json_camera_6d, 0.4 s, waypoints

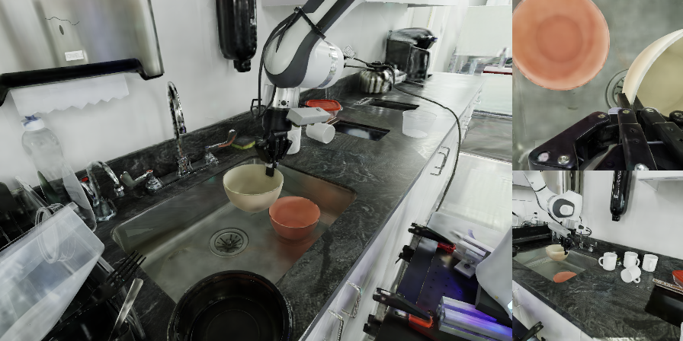R 40 2 724, -10 94 34, -65 19 -73, 4. Camera 570, -3 -87 -49
{"arm": {"position": [0.040, 0.002, 0.724], "rotation": [0.752, 0.296, -0.588, -0.650, 0.192, -0.735], "gripper": 0.004}}

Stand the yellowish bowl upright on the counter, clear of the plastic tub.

{"arm": {"position": [0.198, -0.073, 0.778], "rotation": [0.752, 0.301, -0.586, -0.651, 0.199, -0.733], "gripper": 0.000}}
